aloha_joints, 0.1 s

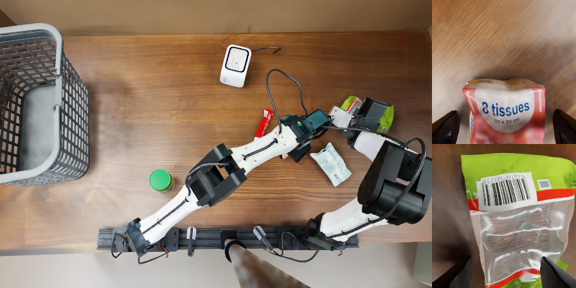R joints -24 104 47 6 13 -89, 367 -456 33, 46 -46 -76, 70 -34 63, 56. L joints -59 146 125 -55 -3 -11, 295 -213 15, 17 -19 -97, -74 -67 0, 71. Camera 26 33 893, 30 0 -95, -1 -100 0
[-1.022, 2.554, 2.185, -0.966, -0.045, -0.187, 0.69, -0.412, 1.811, 0.821, 0.098, 0.234, -1.548, 0.54]

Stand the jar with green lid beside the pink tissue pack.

[-1.021, 2.515, 2.154, -0.960, -0.048, -0.187, 0.69, -0.409, 1.785, 0.817, 0.100, 0.237, -1.547, 0.54]
